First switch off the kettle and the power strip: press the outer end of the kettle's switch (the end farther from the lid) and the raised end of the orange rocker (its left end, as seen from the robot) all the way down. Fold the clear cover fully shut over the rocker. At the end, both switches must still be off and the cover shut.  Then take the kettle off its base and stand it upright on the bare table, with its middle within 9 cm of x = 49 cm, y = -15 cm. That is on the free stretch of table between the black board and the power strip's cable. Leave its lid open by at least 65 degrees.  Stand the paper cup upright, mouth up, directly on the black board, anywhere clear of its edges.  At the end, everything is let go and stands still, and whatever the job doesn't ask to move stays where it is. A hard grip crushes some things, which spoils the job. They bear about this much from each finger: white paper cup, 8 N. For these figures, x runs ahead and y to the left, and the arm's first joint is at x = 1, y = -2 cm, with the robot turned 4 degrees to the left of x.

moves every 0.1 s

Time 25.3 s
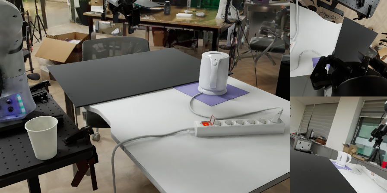C524 R478558535492594534433469568089e374459478

R511507492497496500460
R521514483494492500460
R532520475491489499460
R529516479493491500460
R532517478492490500460
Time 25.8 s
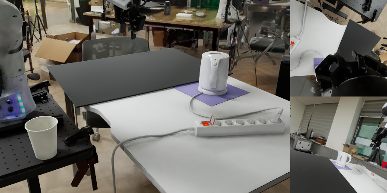C524 R484563530490595529428474564051e380458482

R534518476491488500460
R538519472489486499460
R530514478492489500465
R531515478491489500474
R533516476491488500484
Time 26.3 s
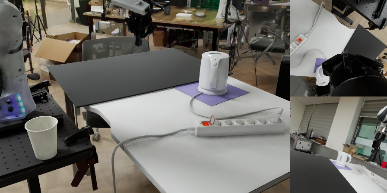C524 R494570522489598518420480556003e392458490

R537518472490486500494
R530514478492490500500
R531515477491489501500
R534517475490488500500
R538518471489486500500
